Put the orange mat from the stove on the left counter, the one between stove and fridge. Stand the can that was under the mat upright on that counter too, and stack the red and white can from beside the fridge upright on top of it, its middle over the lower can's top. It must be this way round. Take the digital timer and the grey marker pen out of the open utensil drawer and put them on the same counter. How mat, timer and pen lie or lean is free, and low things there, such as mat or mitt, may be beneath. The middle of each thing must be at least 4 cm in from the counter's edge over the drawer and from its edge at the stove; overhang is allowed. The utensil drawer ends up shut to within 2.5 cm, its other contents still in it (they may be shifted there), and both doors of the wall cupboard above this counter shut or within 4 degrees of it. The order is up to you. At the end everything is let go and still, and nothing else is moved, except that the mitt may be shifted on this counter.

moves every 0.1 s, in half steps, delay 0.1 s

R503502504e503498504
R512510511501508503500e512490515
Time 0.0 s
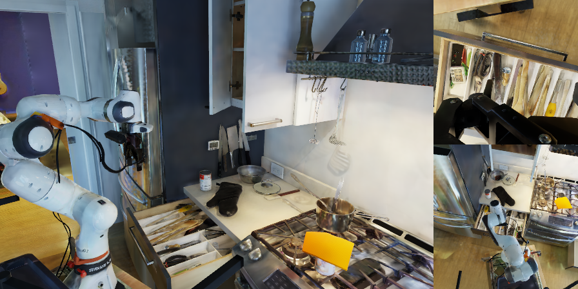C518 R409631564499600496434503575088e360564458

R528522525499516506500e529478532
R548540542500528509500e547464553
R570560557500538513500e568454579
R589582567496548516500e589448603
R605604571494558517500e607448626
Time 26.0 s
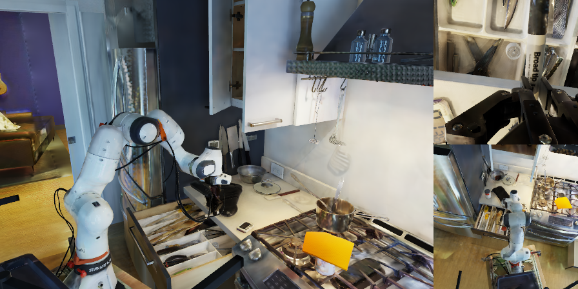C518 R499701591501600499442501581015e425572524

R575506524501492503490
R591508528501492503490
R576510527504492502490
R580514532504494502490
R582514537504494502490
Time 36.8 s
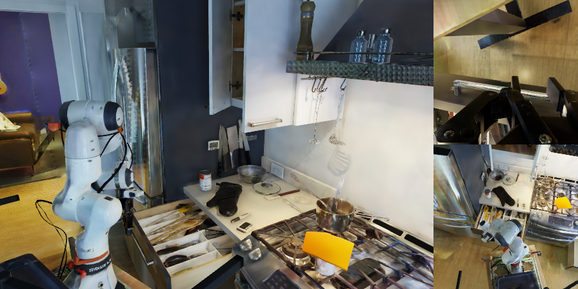C518 R395715564509594467453533582036e390558515

hold
hold
hold
hold
hold
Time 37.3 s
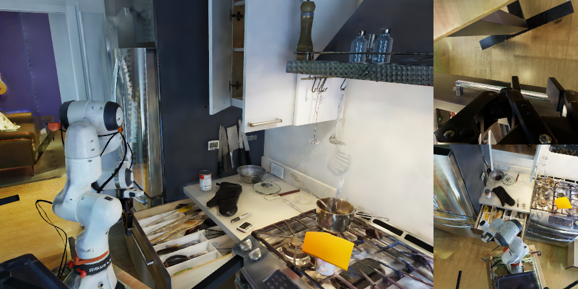C518 R395715564509594466453534582036e390558515

R505532498
R511562496
R515590496
R512584499
R514590498
R515594501
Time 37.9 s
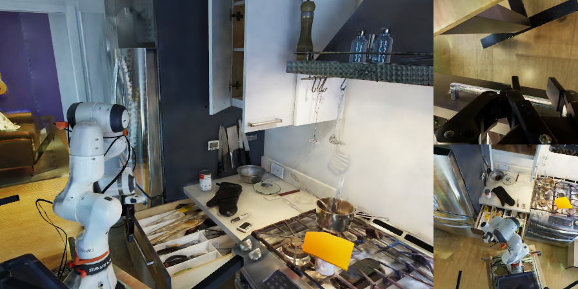C518 R397723562511593465453535581036e394562523

R513576505
R514562507
R516546513
R521530517
R524520519
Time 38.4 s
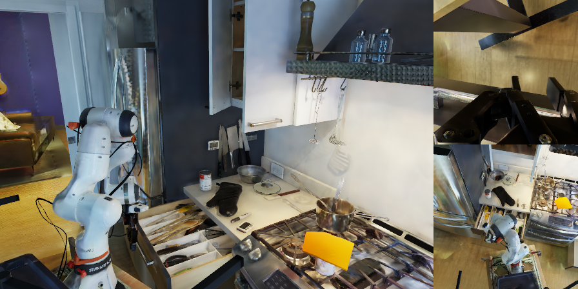C518 R400734562510593464453536581036e398568533

R526512520
R526510520
R536508522504498497500
R550506530503496495500
R575506542504494491500
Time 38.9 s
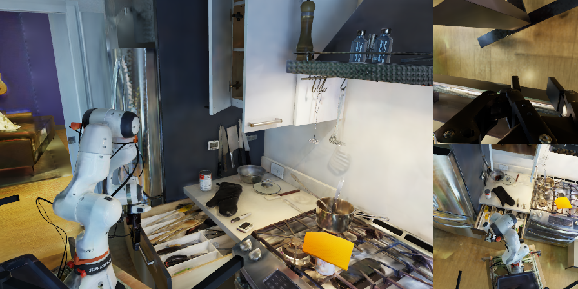C518 R403735564510593465454536581036e399570535

R596504555505494487500
R601504558504494484500
R607504563502494483500
R607502563503494481500
R607502563503492481500
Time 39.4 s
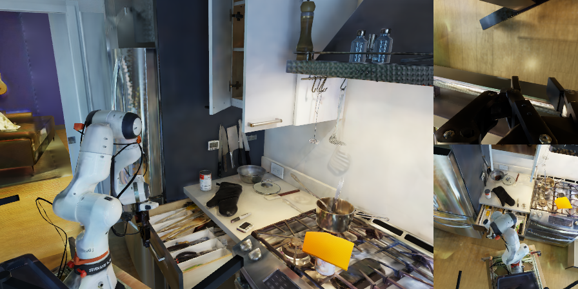C518 R416735571518593467453538580036e401572537

R585502549501494485500
R583500549501492485500
R583500549501492485500
R587500553500490482500
R574500544501492485500
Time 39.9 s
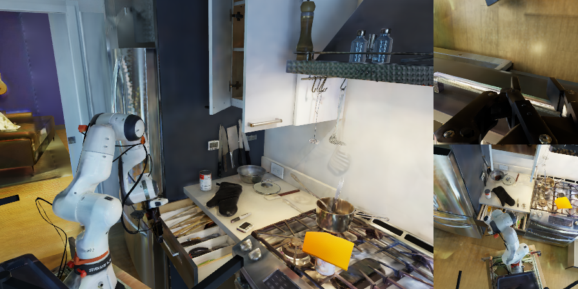C518 R430735579527591468454541579036e403575541

R580500549502492483500
R587498553502490483500
R595498557500490482500
R582496550501492485500
R587496553502490483500
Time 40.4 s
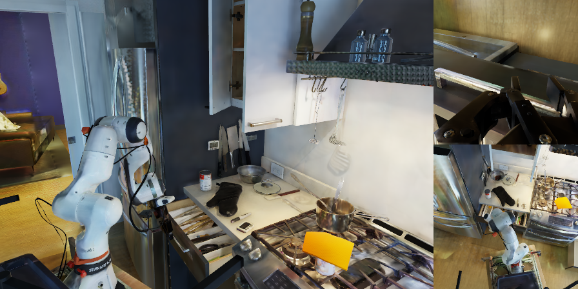C518 R443735586535589470455544578036e404579544

R593496556502490483500
R598496558501488480500
R582496550499490484500
R586496552500490482500
R588496556500490482500
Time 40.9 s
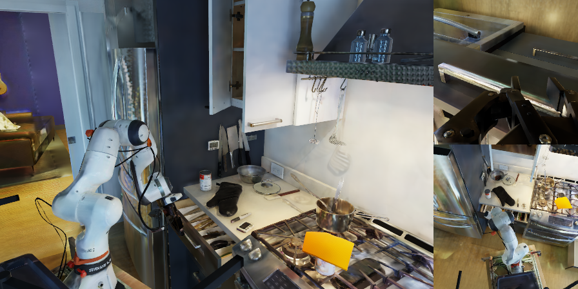C518 R457735594544586472456547576036e406583548

R594498558501488480500
R579500551501490485500
R583500553501490485500
R588500556500490482500
R594498558500488482500
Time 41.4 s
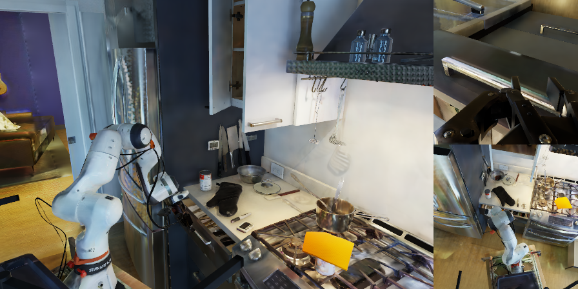C518 R470734601552582474458550575036e407588552

R596498559500488482500
R596498559500488482500
R583498553500490487500
R571498545498490490500
R559498539496492494500
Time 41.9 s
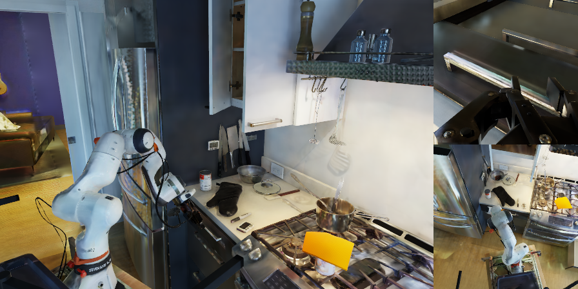C518 R483734609559577477460553575036e409595555

R552498535497492496500
R528498521496492498500
R505498507497492501500
R485466486492492498500
R469436464488492496500
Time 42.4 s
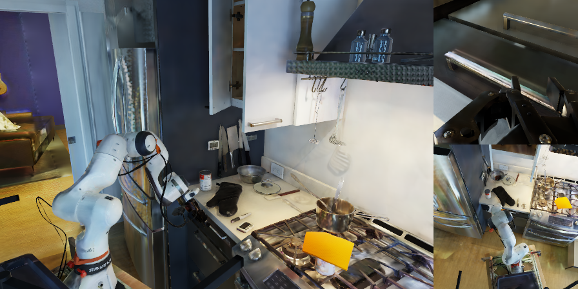C518 R489734612561576477461554575036e410597556

R473394451483494494500
R481360441480494495500
R489342436479494494500
R494338432478494495500
R493342429477494497500
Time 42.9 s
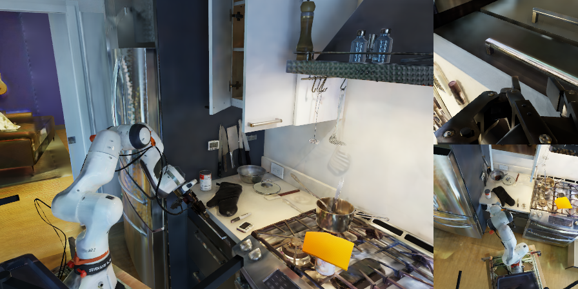C518 R489716607567569471466563570036e406588551

R491348428477494497500
R486396444482494500500
R480442459488492505500
R480482470492492507500
R482500478492492507500
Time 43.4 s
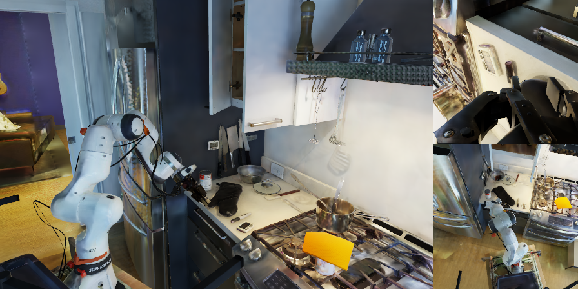C518 R490693600569563465469570564036e403576542

R485504481493492505500
R485502486495494506500
R488498489497494505500
R491496496
R495496497
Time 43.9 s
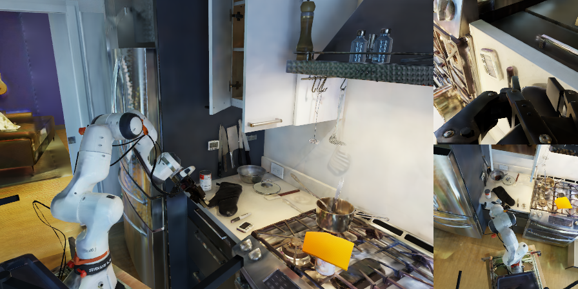C518 R489694598569563464467572561036e402574541

hold
hold
R501504503
R501506503
R501504503
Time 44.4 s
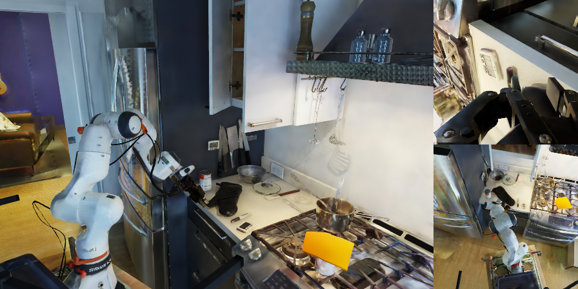C518 R488693597569564466465571561036e402573539

R501504503
R501504503
R501504503
R501504503
R556502477495506493500e516516513
R691492401479514478500e556544531
R685492405479512478500e554544530
R815472307457520465500e602582542
R737480358464512473500e581572539
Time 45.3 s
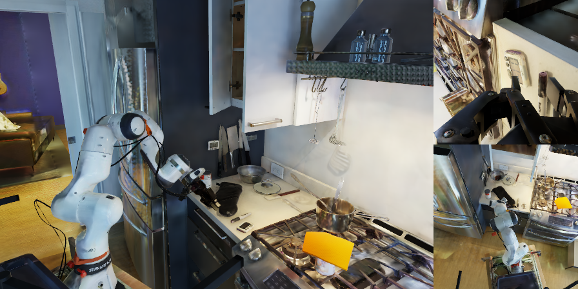C518 R508691584570556457474577558036e407576540

R821446259441518461500e621606536
R729458329454510470500e590588530
R772422245433514464500e621614518
R687442330447508476500e587592515
R695420291437508475500e600604501
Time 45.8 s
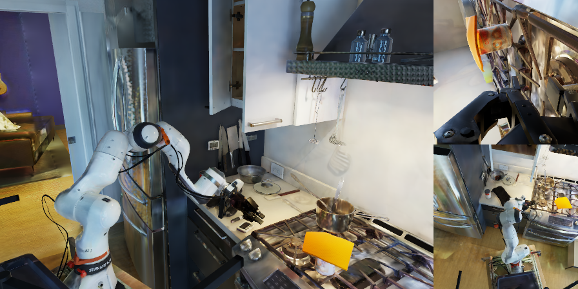C518 R557681538571527435495594534036e425588543

R654428331443506480500e585594496
R609446394458502486500e561574499
R565472461473500491500
R533488514485496495500
R519494534489494495500
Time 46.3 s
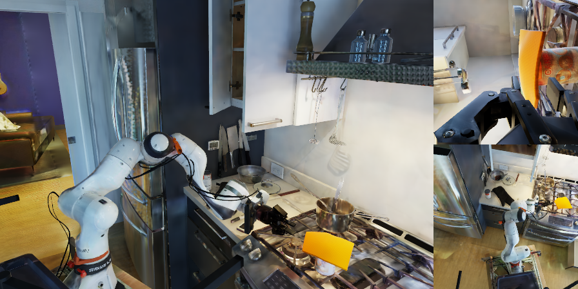C518 R578671508569504428504599510036e437599541

R513494527491496496500
R512492517493496496500
R511494510495498497500
R507496504
R504498502
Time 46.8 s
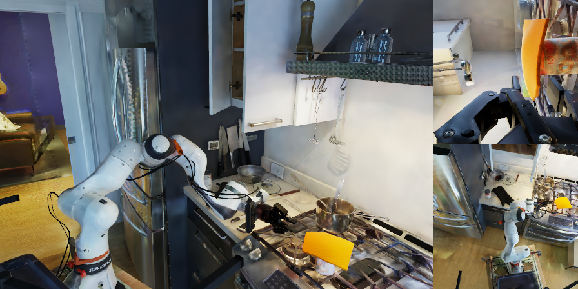C518 R580671512570501429505600506036e437601542

hold
hold
hold
hold
hold
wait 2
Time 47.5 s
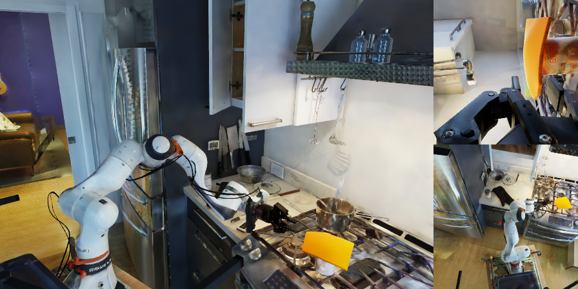C518 R580670512570500429506600505036e438602543

hold
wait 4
R505500494500500500540
R511502488500500500540
R517504484500500500540
R522506482500500500540
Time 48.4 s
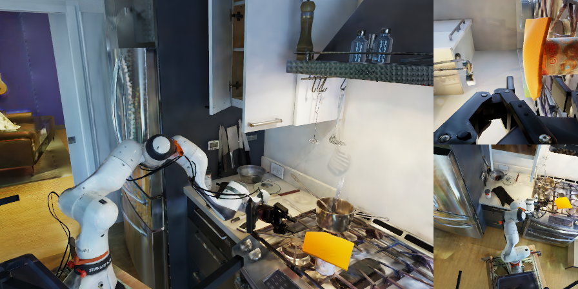C518 R581670511570500429506600506052e438602542

R524508483500498500531
R528510485499498502523
R535514480499498502514
R543514472499496502505
R549514469
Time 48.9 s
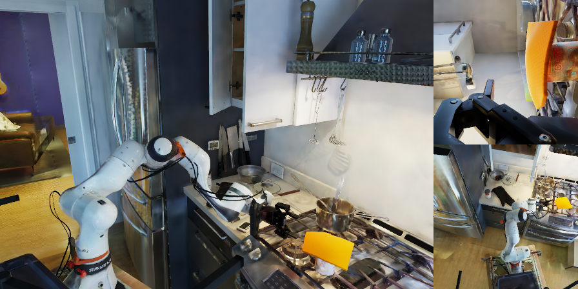C518 R584670507569500428506600505088e441603540

R548512468
R544512475
R538510483
R531510491
R528510494
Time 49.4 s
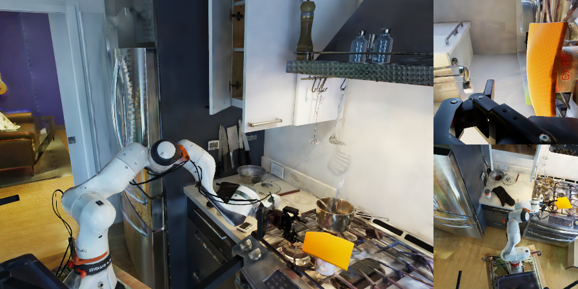C518 R590670500569500428506600506088e446605536

R525510495
R525510495
R525510495
R521510497
R518510500
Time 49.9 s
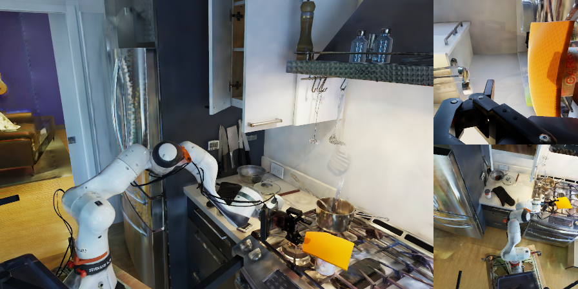C518 R593670497569500428506600506088e447607535

R513510505
R512510508
R510508507
R507504504
hold
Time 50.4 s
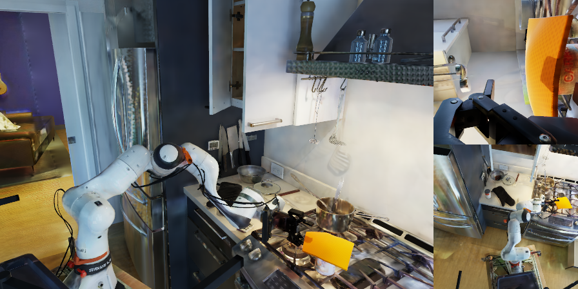C518 R595672497571500429505600506088e448609535

hold
R497498501
R495498502
R495498502
R496500500
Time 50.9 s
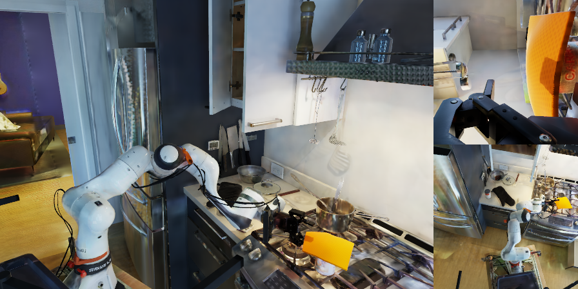C518 R596672498571500430505600505088e449610535

R495502497
R496502496
R496502496
R496502496503502499460
R496502496503502499460
R495502497503502499460
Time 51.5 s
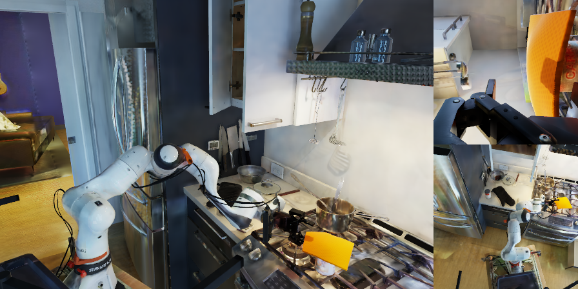C518 R596671498571500430505600505080e449610535

R495502497500502500460
R496500498500502500460
R496500498500502500460
R498500499500500500460
R498498499500500500461
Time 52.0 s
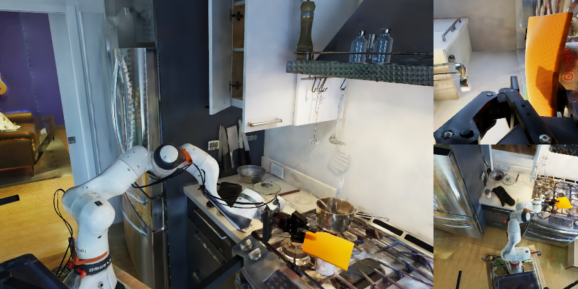C518 R595672498571500429505600506034e449610535

R497498501500500500470
R499498502500500500479
R499498502500500500488
R499498502500500500493
R499496502500500500493
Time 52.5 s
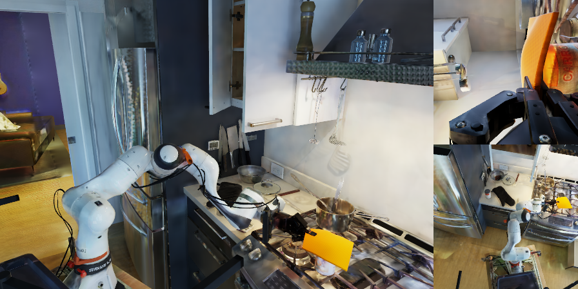C518 R595672498571500429505600505007e448609535

R500496500500500500493
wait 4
R496458498
R494420499
R472394497
R447386498
R447422498
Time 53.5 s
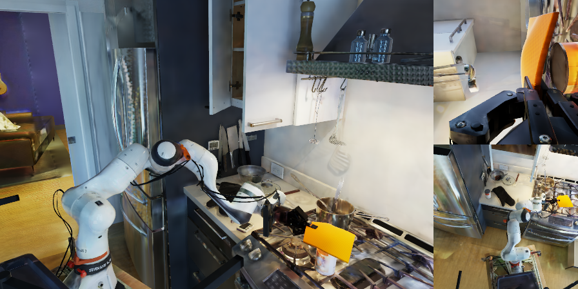C518 R595662497570499429508600506007e446605535

R458460499
R474490498
R486500497
R495500497
hold
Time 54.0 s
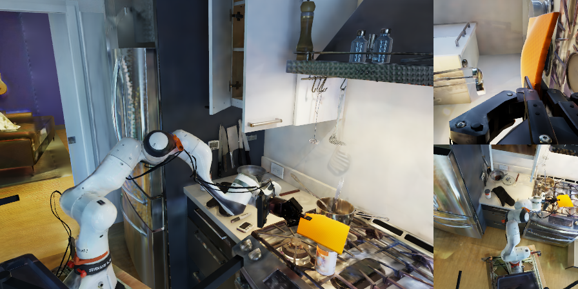C518 R589655497570501428506600507007e441596535

R501494503
R501492503
R501494503
hold
hold
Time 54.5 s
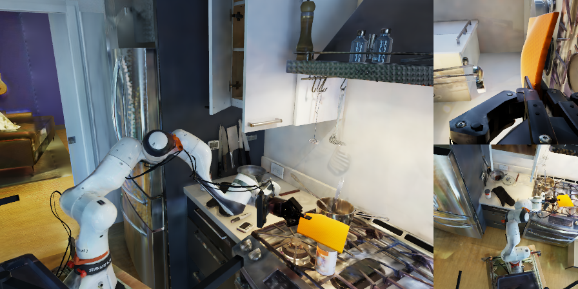C518 R589654497571500429506600505007e440595535

hold
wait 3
R496514538500496500493e496506509
R475542639496484500493e477510533
R432580782492464503493e448518563
R434570747492470498493e453516557
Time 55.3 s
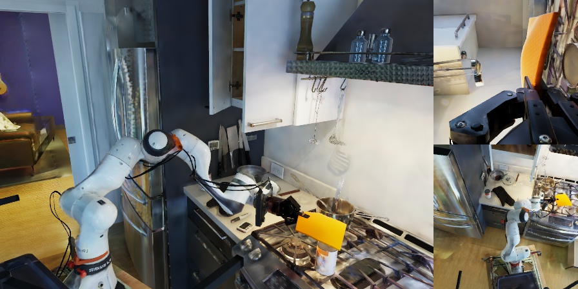C518 R588657507574501433503600505007e438595537

R374584835491458496493e426520577
R404556722495472493493e449516553
R336574807496456491493e423522564
R379552710498470490493e446518545
R292566794497452487493e415522558
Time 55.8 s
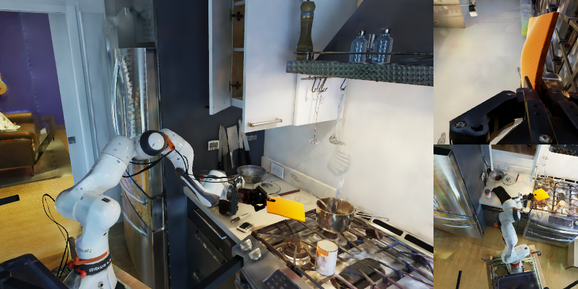C518 R565671567590499456501600499007e425597549

R346546700499466488493e439518541
R261554756503452486493e411520547
R331538666504468488493e439518532
R270542695506458487493e422520535
R254536681508456488493e418520530
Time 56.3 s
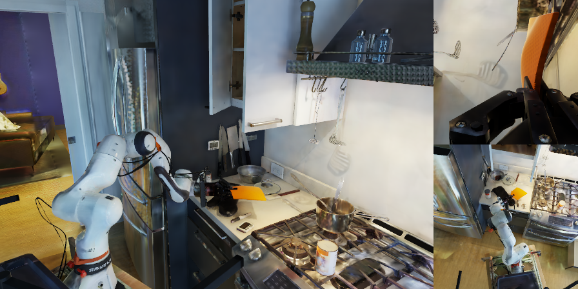C518 R525680617599494485505600498007e409599558

R319530624509468491493e442518522
R365524577509478491493e455518518
R448516523508492493493e486516511
R498516495507500495493
R520516483506504496493
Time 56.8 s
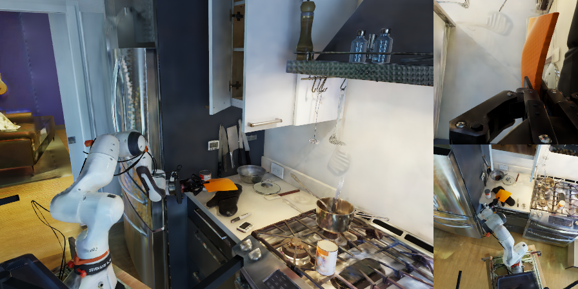C518 R491682641599491505509600501007e398599561

R523516480506504496493
R518518482506504496493
R514518485505504498493
R511518488
R505514494
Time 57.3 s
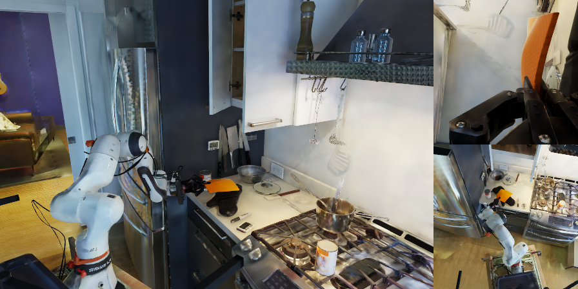C518 R493683639599490504510600503007e398600561

R503508499
R500502504
R501498507
R502496505
R503498504
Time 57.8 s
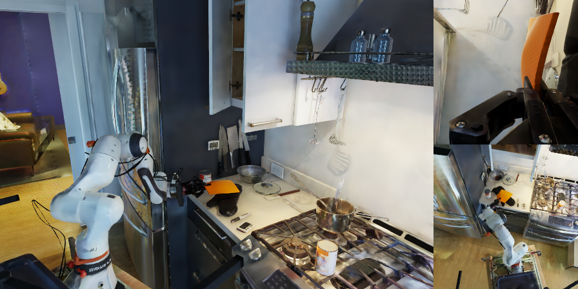C518 R493684638599490503510599504007e399601561

hold
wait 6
R500518500
R500534500
R500544500
R502546501
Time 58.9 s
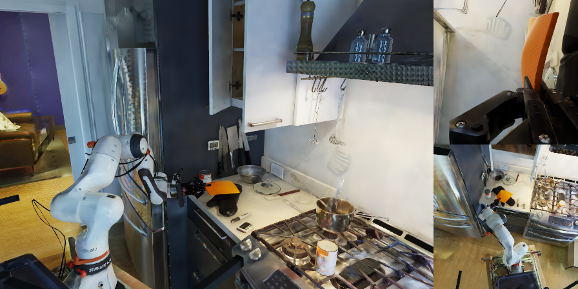C518 R494686638599490503510599503007e399603562

R502540501
R502530501
R502524501
R500520500
R501520498
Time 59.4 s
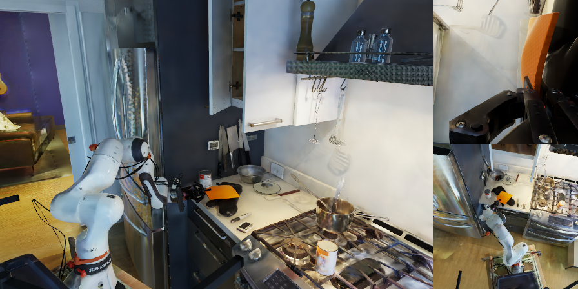C518 R494693639599490504510600501007e400608564

R501520498
R500516496
R500510496
R500504496
hold
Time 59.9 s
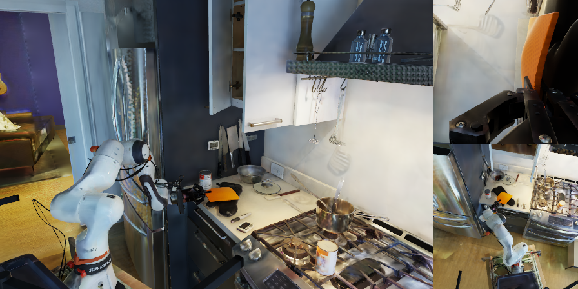C518 R494696639599490504510600501007e400610565

R500500496
R500500496
R500502496
R500502496
R499502497
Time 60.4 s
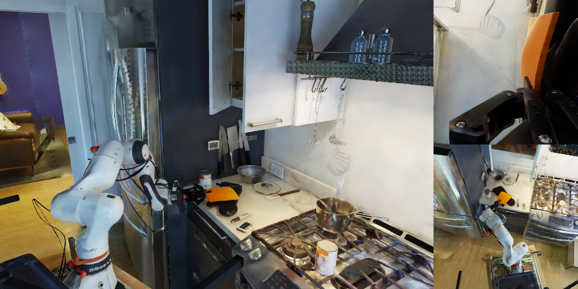C518 R494696639599490503510599503007e400610565

hold
hold
hold
R500502500497500510537
R500506500497498519537
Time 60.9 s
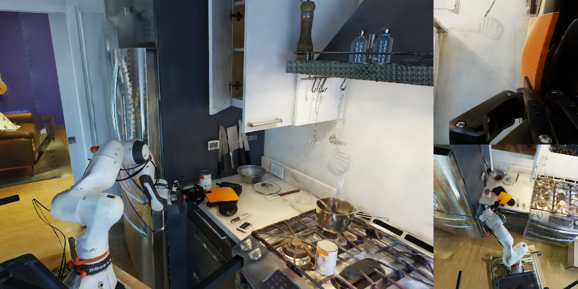C518 R494696638599490503510599504008e400610564

R500512500494498530535
R500512500491498540526
R499510497490498542518
R496514494490496542509
R492516489490496533500
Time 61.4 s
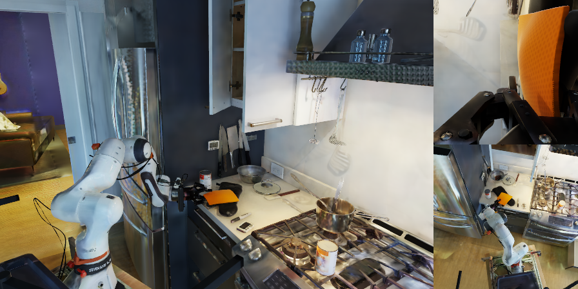C518 R495699640600505502495600504043e403606563

R489514486491496527500
R457510483490496520500
R426506483491496513500
R407504485492496512500
R401476484491496518500
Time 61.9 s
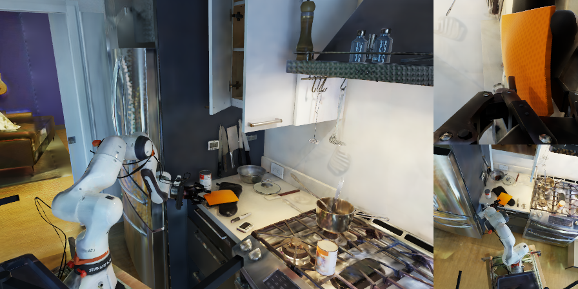C518 R491702640599517502483599503044e404602560

R404450481492496525500
R426422478491496536500
R447404476491494545500
R462400474492494552500
R468400470493492555500
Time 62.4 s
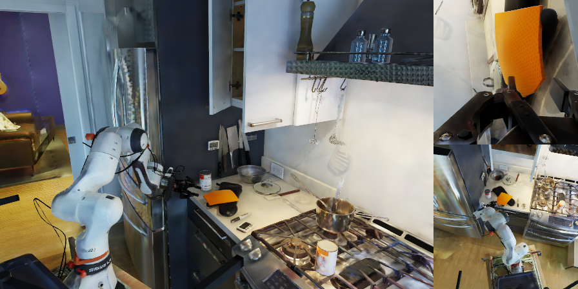C518 R477694642595533501467595502044e401591555

R466406469493492555500
R461410471494490553500
R464440473495490538500
R471468477495490522500
R478496478496490512500
